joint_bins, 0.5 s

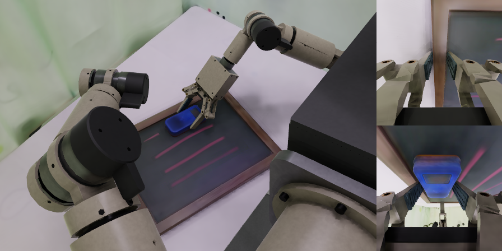R joints 139 -110 62 72 27 -81 -34, 422 -67 28, 19 62 -76, -96 30 1, 55. L joints -28 112 -143 48 47 71 -40, 472 161 27, 0 0 -100, -31 -95 0, 25. Camera 43 396 861, 36 -44 -82, -78 -63 0

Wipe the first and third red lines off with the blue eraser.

139 128 107 108 139 147 142 170 128 128 128 128 128 128 128 0
